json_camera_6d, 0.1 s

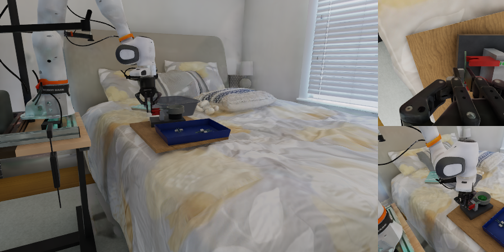R -199 -81 1241, 2 96 28, 98 -8 20, 16. Camera 344, 0 -97 -25
{"arm": {"position": [-0.199, -0.081, 1.241], "rotation": [-0.215, -0.266, 0.940, 0.976, -0.077, 0.201], "gripper": 0.016}}

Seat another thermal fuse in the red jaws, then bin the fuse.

{"arm": {"position": [-0.188, -0.081, 1.243], "rotation": [-0.216, -0.265, 0.940, 0.976, -0.076, 0.203], "gripper": 0.000}}
